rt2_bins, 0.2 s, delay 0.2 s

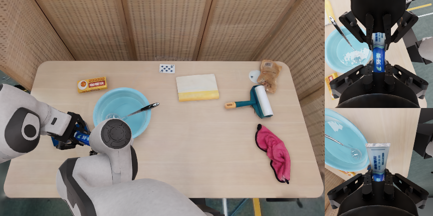R 340 155 180, 15 43 -89, -94 33 0, 33. L 358 208 183, -11 -32 -94, -94 33 0, 29. Camera 177 -84 899, 38 -2 -93, -4 -100 0

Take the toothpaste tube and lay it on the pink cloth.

0 129 121 129 128 128 128 254 132 140 145 138 129 152 25
